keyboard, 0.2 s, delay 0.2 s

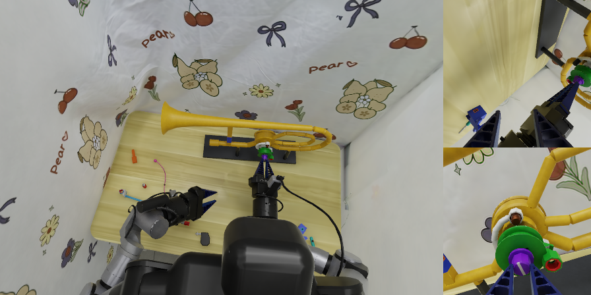R 180 1114 448, 7 1 100, 94 34 -7, 17. L -12 1129 311, 67 59 45, 8 -66 75, 33. Camera 1292, 1 91 41, 100 -1 0

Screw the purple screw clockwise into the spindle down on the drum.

R> w2 i1 j13 x17
